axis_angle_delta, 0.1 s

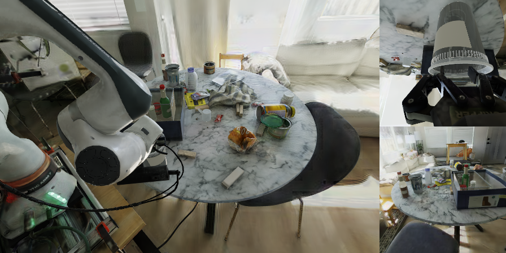R 321 -163 134, 55 54 -64, -70 71 -1, 54. Camera 125 -572 576, 52 52 -68, 67 -74 -6

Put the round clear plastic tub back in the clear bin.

position: 0.0 0.0 1.3; rotation: 0.11 0.98 0.15 0.1
